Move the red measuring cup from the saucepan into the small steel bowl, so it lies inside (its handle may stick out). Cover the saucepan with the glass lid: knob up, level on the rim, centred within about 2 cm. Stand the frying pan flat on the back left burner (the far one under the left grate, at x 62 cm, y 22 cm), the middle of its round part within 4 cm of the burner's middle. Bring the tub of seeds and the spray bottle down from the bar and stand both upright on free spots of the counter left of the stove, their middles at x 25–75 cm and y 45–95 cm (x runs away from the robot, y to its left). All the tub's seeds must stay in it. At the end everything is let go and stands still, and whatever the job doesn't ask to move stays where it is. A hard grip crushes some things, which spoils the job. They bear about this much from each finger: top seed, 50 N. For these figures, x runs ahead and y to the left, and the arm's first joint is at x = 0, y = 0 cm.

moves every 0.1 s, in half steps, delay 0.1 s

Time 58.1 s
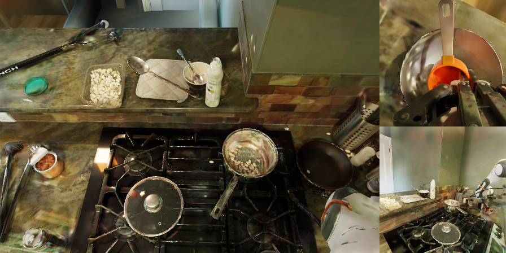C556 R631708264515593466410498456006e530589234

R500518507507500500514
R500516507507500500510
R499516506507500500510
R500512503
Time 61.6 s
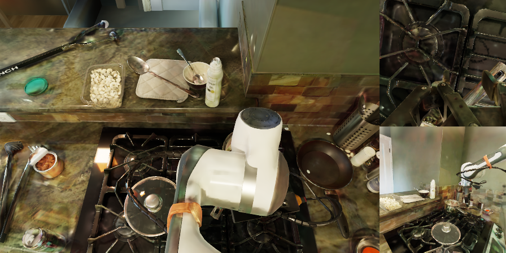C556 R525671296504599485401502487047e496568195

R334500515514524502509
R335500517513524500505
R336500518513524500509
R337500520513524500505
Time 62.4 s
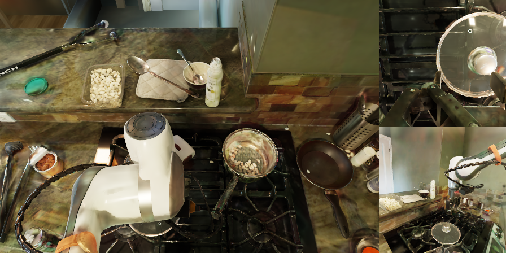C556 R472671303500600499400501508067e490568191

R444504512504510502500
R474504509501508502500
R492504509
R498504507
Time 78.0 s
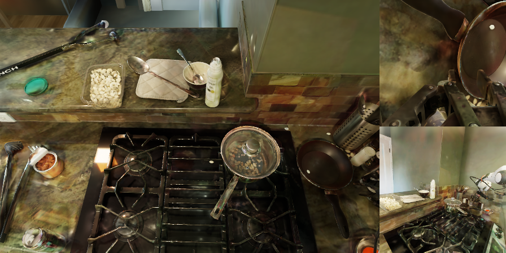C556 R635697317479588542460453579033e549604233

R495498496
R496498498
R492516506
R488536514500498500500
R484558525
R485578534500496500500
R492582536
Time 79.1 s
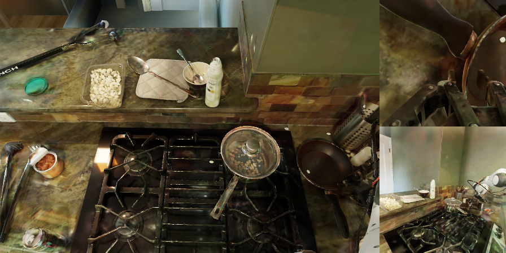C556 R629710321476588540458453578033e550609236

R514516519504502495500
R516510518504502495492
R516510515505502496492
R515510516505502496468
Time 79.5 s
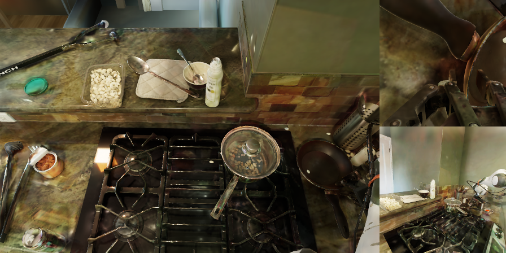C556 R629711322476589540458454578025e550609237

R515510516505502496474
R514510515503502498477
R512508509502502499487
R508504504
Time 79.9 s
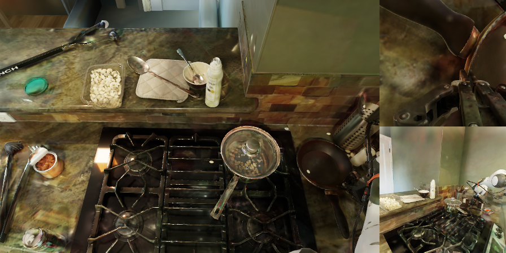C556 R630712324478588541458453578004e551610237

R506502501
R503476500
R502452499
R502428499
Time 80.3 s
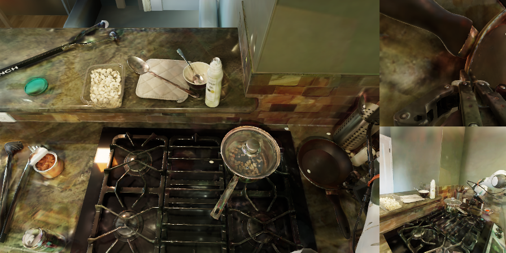C556 R631712324478588542458453578004e551611237

R499406498
R492414493
R486430488
R482450483494502505496
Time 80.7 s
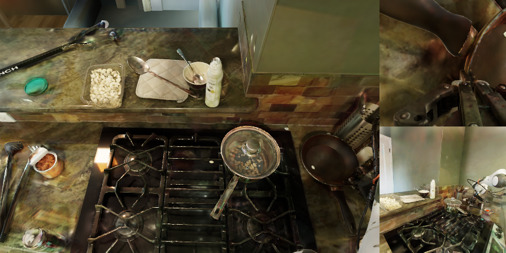C556 R633704326480588544457452576004e551610236

R481464482494502505496
R481470482494502505496
R481470482494502505496
R482470483495502504496
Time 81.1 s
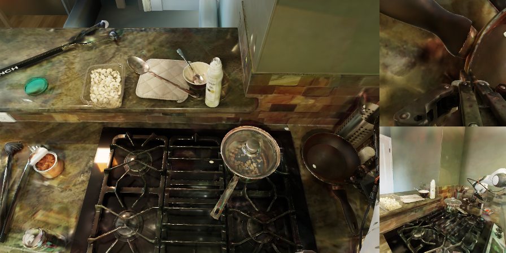C556 R633703326479588543458452577004e550608236

R485476486
R489486488
R493498490
R496506495
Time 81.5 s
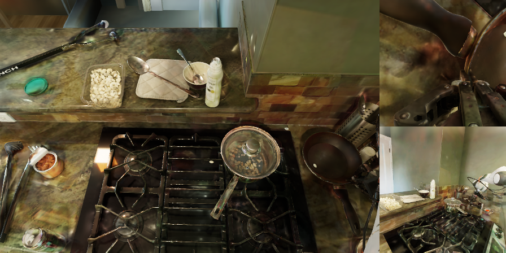C556 R631699324478588542459453578004e549606235

R500508500
R502506503
R505502506
R506500508
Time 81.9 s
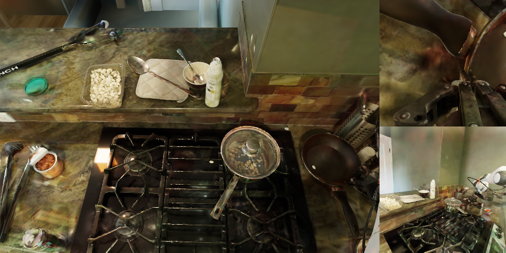C556 R630700323478588541459453578004e549605235

R506500508
R508500507
R508500507
R508500504
R508500504
R508500504
R505502504
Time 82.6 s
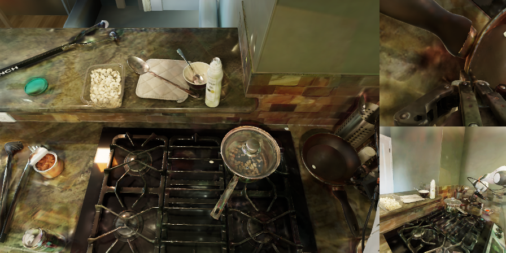C556 R631699324478588542459453578004e548605235

R502502503
R502504503
R502504503
R497482500
R492460499
R480414493
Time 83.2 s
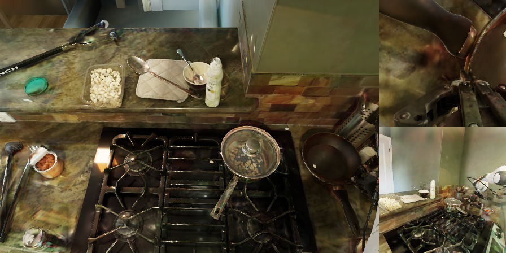C556 R631698324479588542459453578004e548604235

R466370485
R452332476
R440312467496500505496
R421314465495500506496
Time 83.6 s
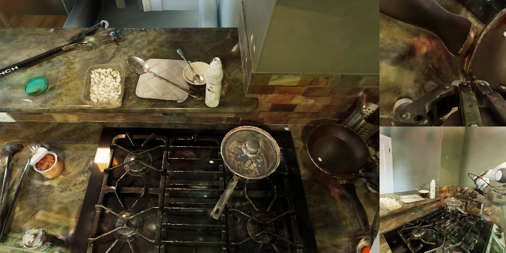C556 R630679325480588543457453577004e544598232

R402328463495498506496
R366370468495496506496
R336406471495492506496
R308452474493490508496
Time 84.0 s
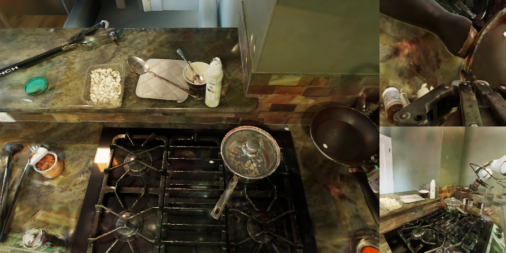C556 R615654324479588543454452575004e532586225

R291482475493488508496
R285500474494486505496
R289506476497488502496
R294506475497488500496
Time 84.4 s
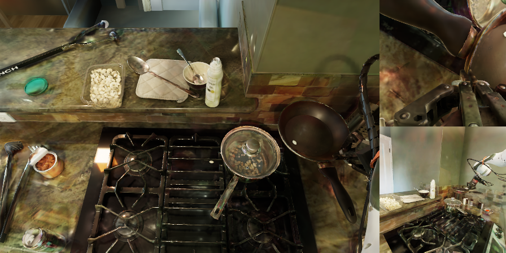C556 R587652325472588539448452571004e519577218

R295504474497490500496
R297502473497490500496
R300502473499490498496
R304502475499490498496
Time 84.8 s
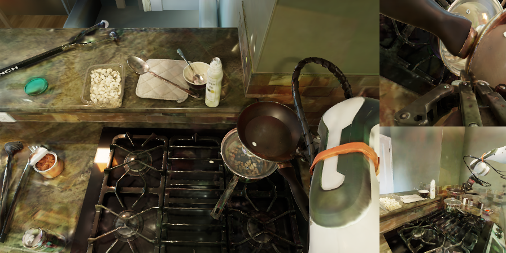C556 R562653326469588536443452567004e508572212

R306502476500490497496
R309504479500490497496
R310506483502492499496
R313518488501492502496
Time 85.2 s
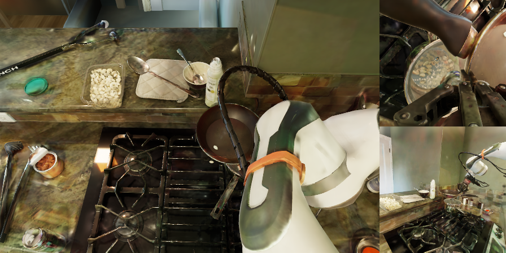C556 R531653326467589532436454561004e498569203

R316528491501492502496
R325544497501494502496
R328556502501494502496
R338570507500494500496
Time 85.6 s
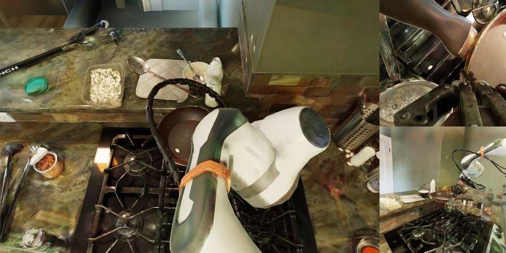C556 R507658328464588530432453557004e493568200

R344580510500494500496
R353592518500496500496
R358602524501496502496
R364608530500496503496
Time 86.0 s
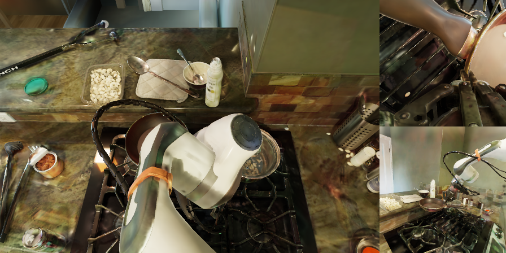C556 R484670331464589528428454552004e491569204

R368608531500496503496
R396602525
R421592522
R455580517
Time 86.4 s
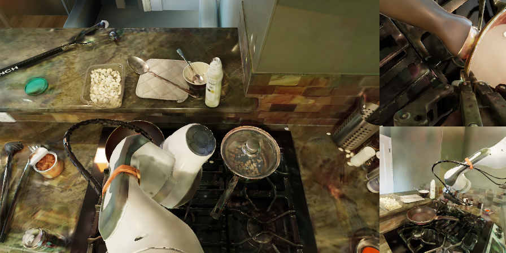C556 R466687334463589527426454549004e492571215

R475572514
R488554511
R493540508
R492522506
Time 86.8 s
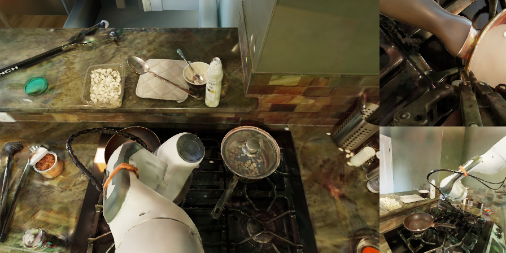C556 R465696336463589527428454552004e494573222

R492508506
R491506502
R490506500
R492506499501498502524
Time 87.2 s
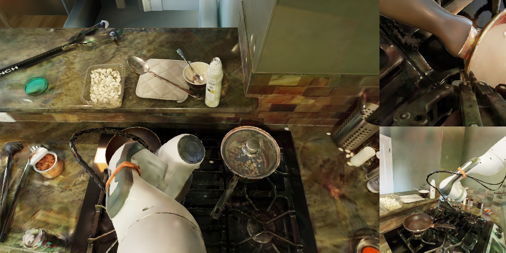C556 R464696336463589527428454552004e494574223

R492506499501498502524
R492506499501498502523
R496508495500498500513
R501510494
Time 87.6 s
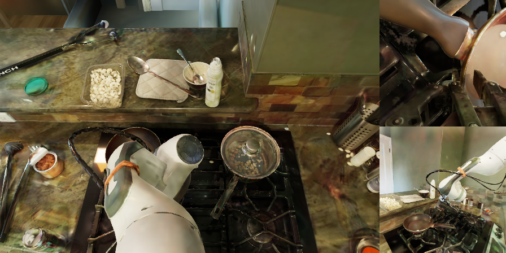C556 R463696337462588528428453551028e494574223

R504510495
R505506496
R505504496
R505500496
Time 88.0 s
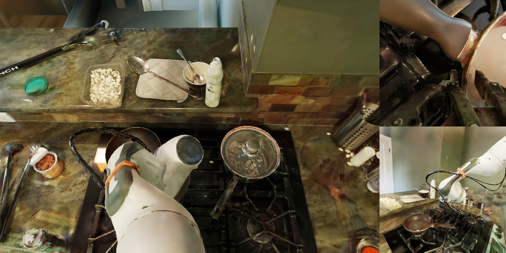C556 R463697336462588527428453551028e494574224

R503498498
R502498496
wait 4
R502498496
R502498496
hold
R508480491
R516462485
R533430480500498497500
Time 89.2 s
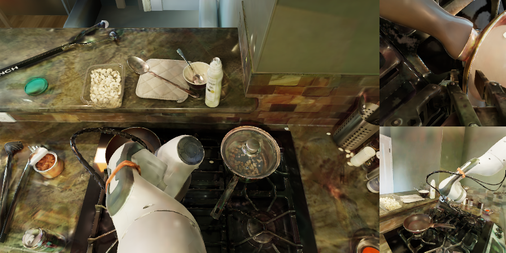C556 R464695337462588528428453551028e494573221

R544404475502496496500
R561378491508492487509
R576364508513490478509
R582358526517488470516
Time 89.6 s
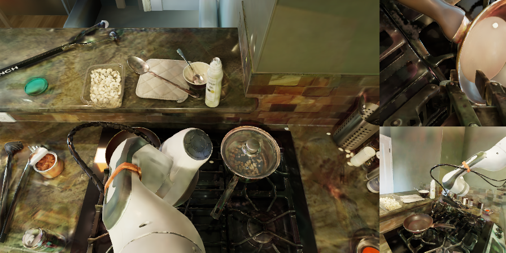C556 R473679337468589533422456544038e492571212

R583356540520488467508
R583356550522488466515
R583358557522488466508
R585360559520488467515
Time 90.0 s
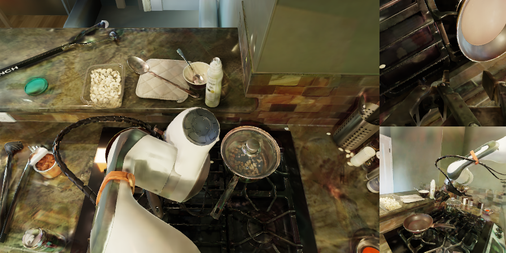C556 R486658345482588544411466532055e490569205

R586362561520488467508
R587362562519486466515
R588362564521484464508
R589362565521484464515
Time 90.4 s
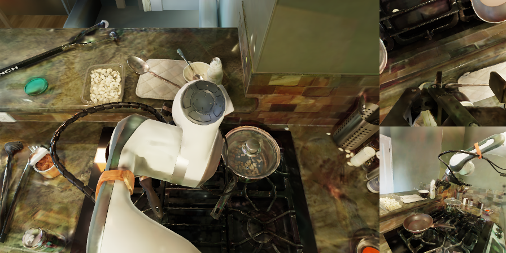C556 R497640353494585553405478524071e490569202

R589362565522484463508
R589372571522484463515
R587382579522484466508
R567434582516488475507
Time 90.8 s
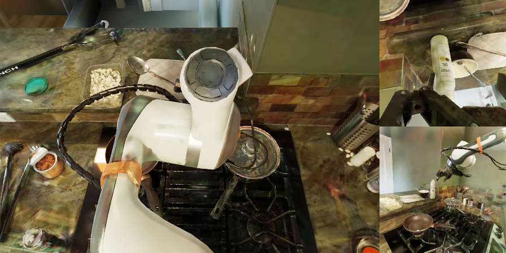C556 R510618361506577564401495515087e491569204

R547484585511490484500
R529512571504494492500
R517518555502496496500
R510508540
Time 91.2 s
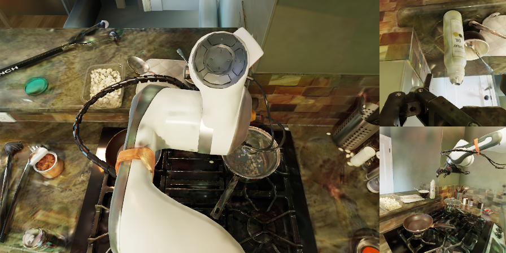C556 R514618367508575566401500512087e493569207

R506498531
R504494525
R504494522
R503498520
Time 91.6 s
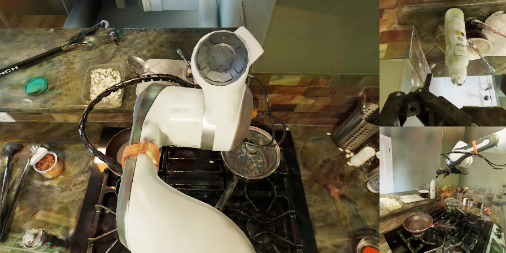C556 R515618369508574566401501512087e495570210

R502502516
R502504509
R501502504
hold
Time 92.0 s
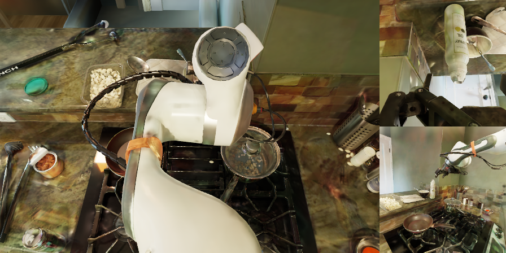C556 R515619371508574566401500511087e495570212

R500498497
R501498494
R501498494
R501500494
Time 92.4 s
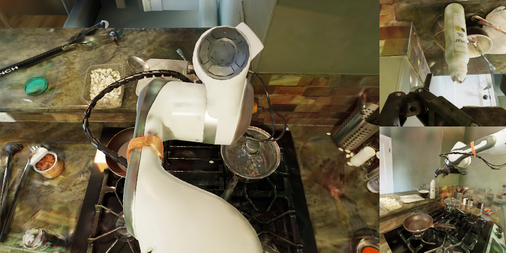C556 R515618371508574567401501511087e496571213

R499500496
R499500496
R499500496
R499500496
R502514509
R502528523
R505552546
R506572568
R506578578
R506576581
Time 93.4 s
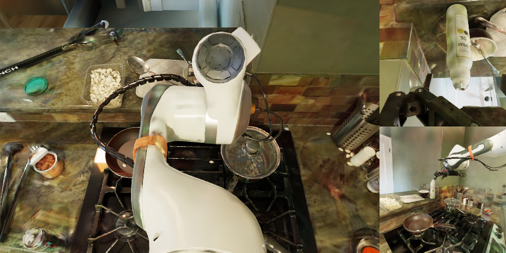C556 R516626376509574566401502511087e498572217

R506568581
R506562578
R506552571
R507546565
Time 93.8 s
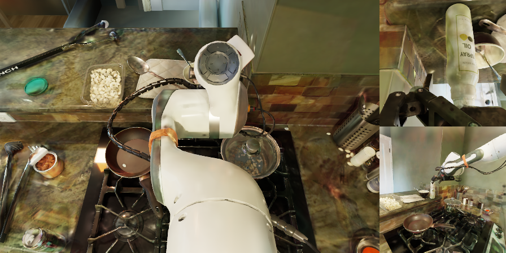C556 R517637386508575566401502511087e502576227

R507534552
R505524544
R504512532502500503494
R504506525501500502494
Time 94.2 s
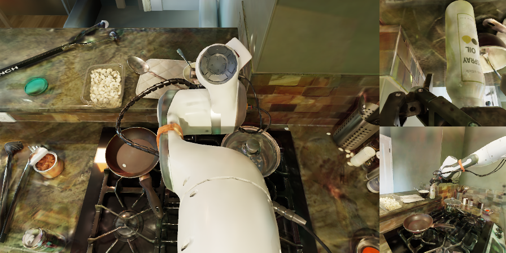C556 R517641390508574566401501511086e504579232

R504502519501500502488
R504502515501500502493
R502502513501500502460
R502504513501500502460
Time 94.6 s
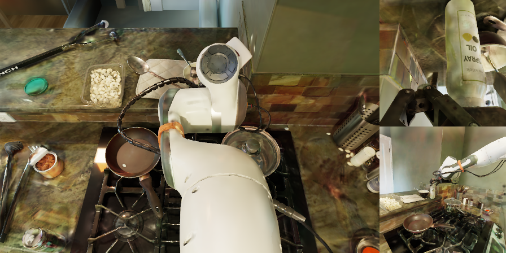C556 R517641391508574567401501511071e504579233

R503504510501500502460
R502504509501500502460
R502502506498500501460
R500502503498500501460
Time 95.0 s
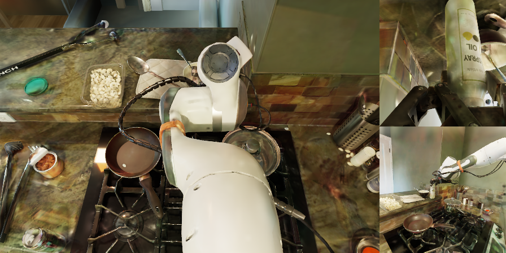C556 R517641392508574567401500511052e504580234

R500502500498500501460
R499502498
R498502497
R498502497
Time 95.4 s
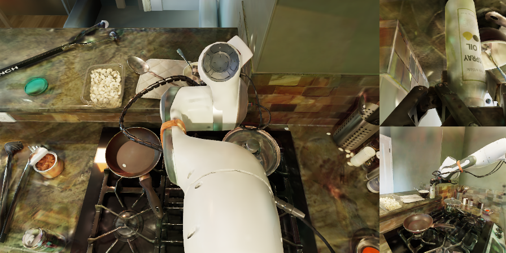C556 R518641393507574567401500511051e505580235

R498502497
R498502497
R498502497
R498502497
R499502496
R498478497
R498452497
R498428497
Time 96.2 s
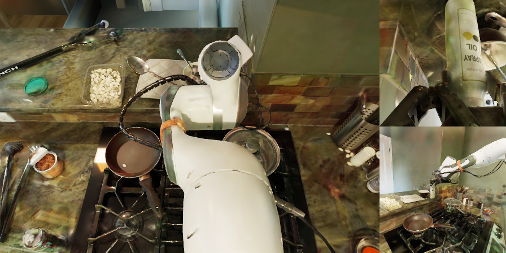C556 R517641392507575566401500511051e505580234

R500406500
R502416499
R502436496
R502458493
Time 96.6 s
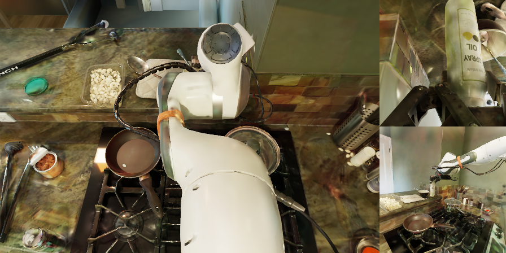C556 R517632393507575565401499512051e504580234

R502472493
R502478493
R504484495
R504490495
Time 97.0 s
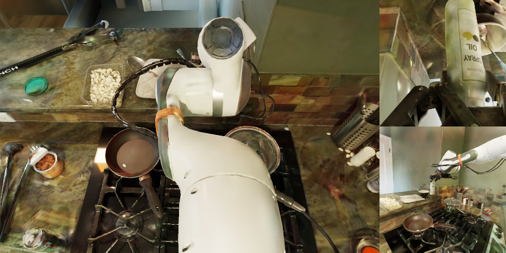C556 R517629393507575566401500511051e504579233

R502498496
R500502497
R499504496
R499504496
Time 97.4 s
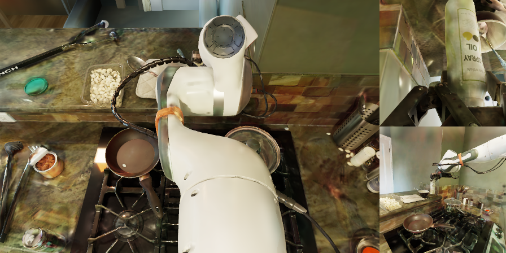C556 R517628392507574567401500511051e504579233

R500504497
hold
hold
hold
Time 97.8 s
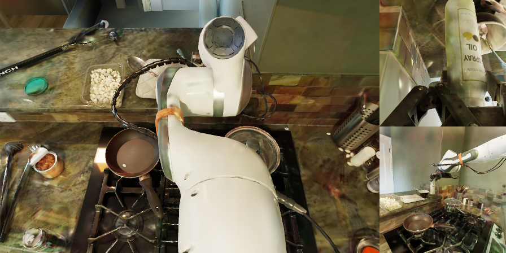C556 R518629392507575566401500511051e504579232

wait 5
R491494482
R484490462
R453484431
R424480402
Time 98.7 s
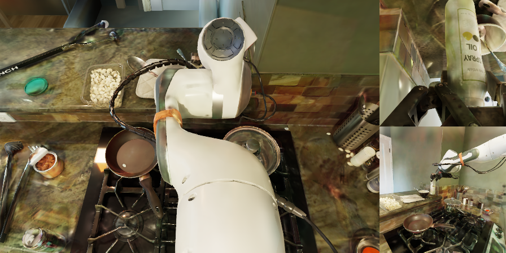C556 R516628389507575566401499511051e502577228

R384488402
R357500410502500499490
R339510429
R336518446502502499490
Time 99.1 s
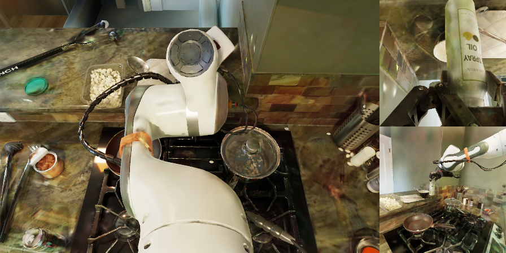C556 R496627377505575566400500508051e496572219

R339520459503502500490
R342518466
R344516472504502499490
R344514472
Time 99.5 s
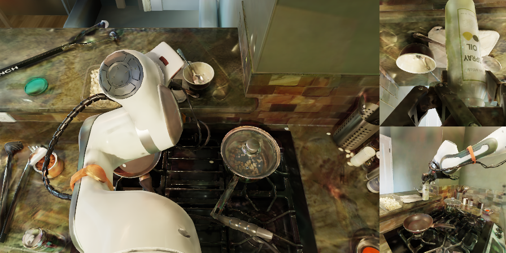C556 R470631370504575566400500505051e491571214

R342512474504502499490
R344512475
R343512478503504500490
R342514484501504502490
